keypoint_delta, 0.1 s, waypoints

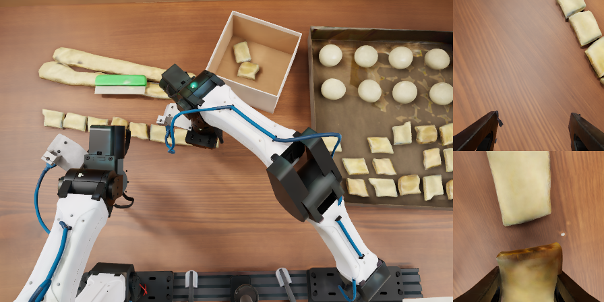R -52 872 304, -1 100 1, 25 -1 97, 37. L -306 793 200, -55 77 31, 51 2 86, 52. Camera 919, -1 96 29, 100 1 0

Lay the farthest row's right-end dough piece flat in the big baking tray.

R498489502497501509494500500 L500500500503500505497500498
